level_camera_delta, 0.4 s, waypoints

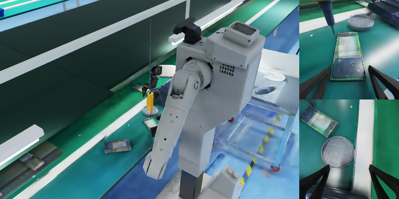R -5 1229 1822, -29 82 -49, -86 1 51, 89. L 50 1292 1532, -36 52 78, 91 0 42, 87. Camera 1316, 0 56 83, 100 0 0

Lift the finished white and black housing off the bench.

R500500500500500500501 L498512502501499500501
